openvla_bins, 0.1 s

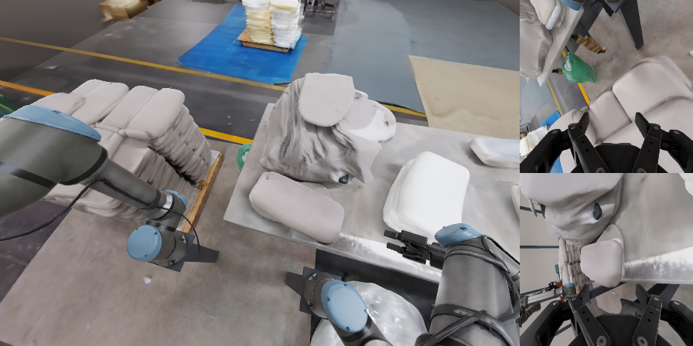R 459 242 581, -64 -8 76, 51 70 50, 88. L -803 -52 710, 40 19 90, -68 72 15, 87. Camera 848, 0 -50 -86

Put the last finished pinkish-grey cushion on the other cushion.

128 128 128 128 128 128 255 106 134 130 127 120 118 254
